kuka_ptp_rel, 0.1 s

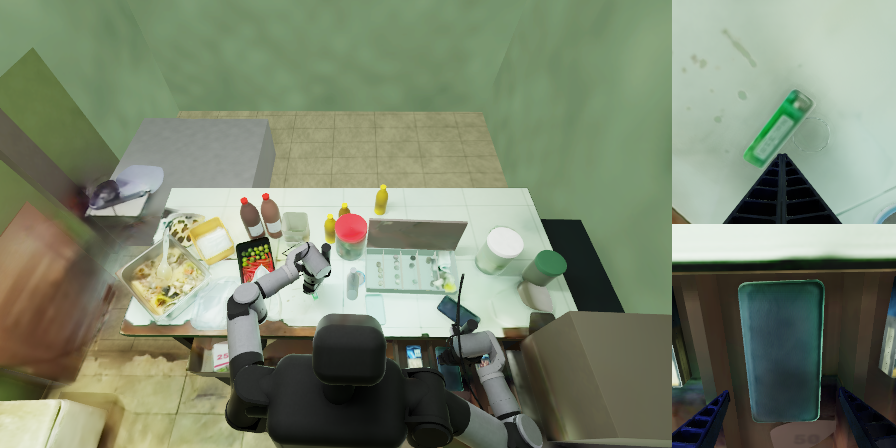R joints 17 -59 -7 -116 -57 82 -80, 188 -437 -38, 7 0 -100, 3 -100 0, 87. L joints -78 36 -64 -71 72 86 -23, 453 111 41, 7 9 -99, 87 -50 2, 2. Camera -116 -18 1337, 57 3 -82, 3 -100 -2

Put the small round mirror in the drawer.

R: GRIP(85.9)
L: PTP_REL {A1 -1.46, A2 -0.74, A3 1.74, A4 4.72, A5 1.54, A6 -1.58, A7 6.20}
L: GRIP(2.2)
